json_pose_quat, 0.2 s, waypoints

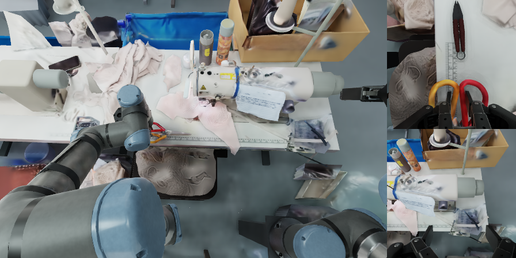R 376 -358 428, 49 0 -87, 1 -100 1, 88. L 400 265 41, 0 0 -100, 100 1 0, 27. Camera 75 52 911, 37 2 -93, 4 -100 -1
{"right": {"position": [0.376, -0.358, 0.428], "rotation": [0.004, 0.968, 0.006, 0.251], "gripper": 0.088}, "left": {"position": [0.400, 0.265, 0.041], "rotation": [0.001, 0.703, 0.711, 0.001], "gripper": 0.027}}

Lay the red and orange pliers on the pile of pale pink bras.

{"right": {"position": [0.377, -0.358, 0.428]}, "left": {"position": [0.399, 0.258, 0.018], "rotation": [0.000, 0.708, 0.706, 0.000], "gripper": 0.000}}
